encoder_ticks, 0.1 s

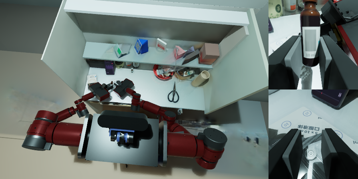R joints 136 -119 2 29 8 -19 -132, 457 136 26, 52 64 -56, 78 -63 1, 20. L joints -78 -65 144 -118 20 25 -40, 407 178 75, 63 -67 -39, -65 -73 21, 17. Camera -30 -34 1184, 36 2 -93, 9 -100 2
3599,690,2068,2379,2144,1832,542,20,1162,1312,3685,708,2276,2338,1596,17

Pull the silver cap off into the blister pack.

3606,706,2078,2434,2153,1793,531,20,1162,1312,3685,708,2276,2338,1596,13
